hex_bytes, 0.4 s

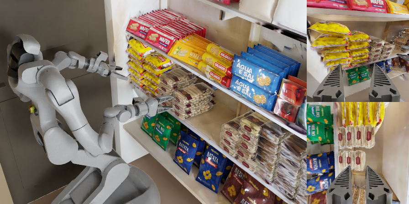R 92 1162 1695, 78 21 59, 16 -98 12, 58. L -185 1119 1947, 84 45 30, 33 0 -94, 119. Base. Camera 1308, 0 56 83, 100 0 0

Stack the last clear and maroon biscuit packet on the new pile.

7E97FB8008077EE7F484480080080080080080001D800800800
